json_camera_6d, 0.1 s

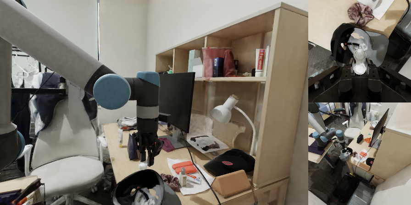R -26 200 531, -3 99 14, 76 11 -64, 27. Camera 451, 3 -99 -14
{"arm": {"position": [-0.026, 0.200, 0.531], "rotation": [0.649, -0.088, 0.756, 0.761, 0.111, -0.640], "gripper": 0.027}}

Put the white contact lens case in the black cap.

{"arm": {"position": [-0.022, 0.236, 0.538], "rotation": [0.649, -0.089, 0.756, 0.761, 0.110, -0.640], "gripper": 0.000}}
